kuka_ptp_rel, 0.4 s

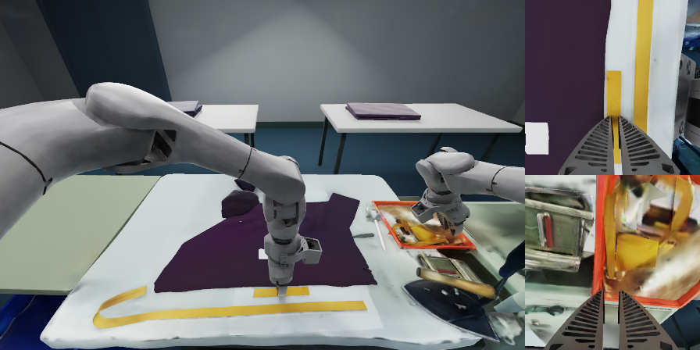R joints 23 -59 -95 -68 -33 -12 73, 578 -617 73, 9 -55 -83, 99 16 0, 24. L joints -46 9 119 -96 -92 62 -1, 393 -15 16, 0 0 -100, -100 -8 0, 10. Base. Camera 51 23 647, 84 2 -55, 2 -100 -1

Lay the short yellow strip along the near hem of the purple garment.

R: GRIP(23.3)
L: PTP_REL {A1 -2.08, A2 -1.26, A3 2.44, A4 -0.57, A5 -2.93, A6 -2.45, A7 0.97}
L: GRIP(11.4)
